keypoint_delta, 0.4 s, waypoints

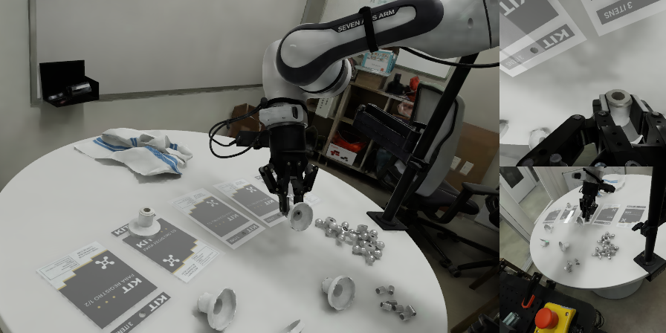R 174 332 584, 26 82 -51, 92 -6 38, 26. Camera 403, 11 41 91, 97 -25 0

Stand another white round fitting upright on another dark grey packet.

R493444516544533638497524606
